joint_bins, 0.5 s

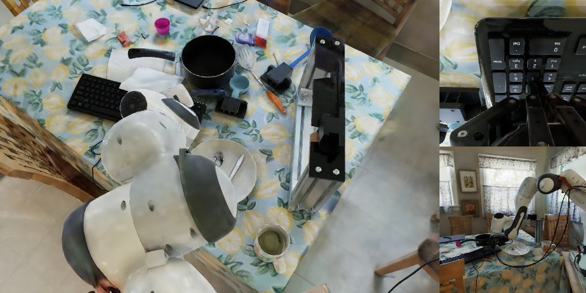R joints 13 43 -21 -106 -35 169 71, 721 -91 56, 38 -34 -86, 62 79 -5, 0. Camera 136 -8 971, 43 -15 -89, -34 -94 0

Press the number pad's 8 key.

124 132 131 134 129 127 125 1
